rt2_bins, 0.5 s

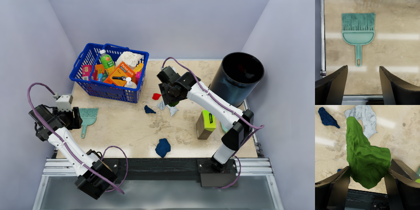R 284 -76 227, 48 4 -88, 28 -95 11, 59. L 187 406 192, 71 1 -71, 1 -100 0, 55. Camera -163 9 978, 48 -1 -88, 0 -100 1

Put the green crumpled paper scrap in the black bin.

0 148 89 148 131 125 126 94 128 128 128 128 128 128 97
